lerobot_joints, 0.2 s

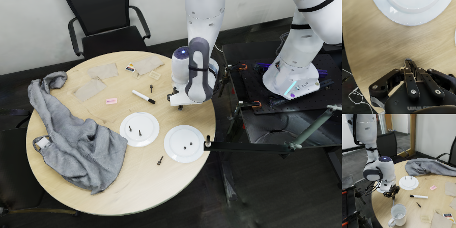R joints -7 48 2 -139 22 187 66, 402 -68 35, -1 -1 -100, 100 -7 -1, 12. Camera 546 524 925, -9 -53 -85, -99 16 0
{"j1.pos": -7.1, "j2.pos": 47.8, "j3.pos": 2.1, "j4.pos": -138.6, "j5.pos": 21.5, "j6.pos": 187.4, "j7.pos": 65.9, "grip.pos": 13}

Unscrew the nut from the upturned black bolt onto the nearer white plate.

{"j1.pos": -7.3, "j2.pos": 47.2, "j3.pos": 2.2, "j4.pos": -139.0, "j5.pos": 21.5, "j6.pos": 187.3, "j7.pos": 65.8, "grip.pos": 0}
